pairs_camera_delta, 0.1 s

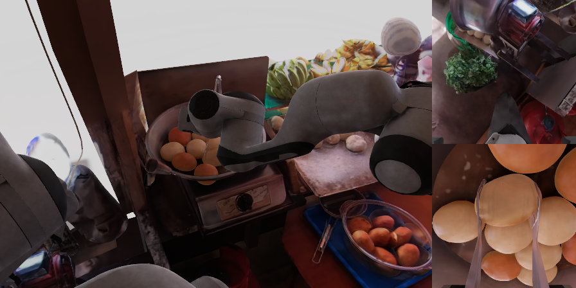R -1 -37 1110, 9 18 98, -99 -10 11, 49. L -307 195 640, 1 74 68, 50 -59 64, 78. Camera 983, 0 -74 -67

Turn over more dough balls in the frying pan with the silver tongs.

R: position x=+0 y=-8 z=-37 rotation rx=+9.5 ry=+0.9 rz=-1.0 grip=-1
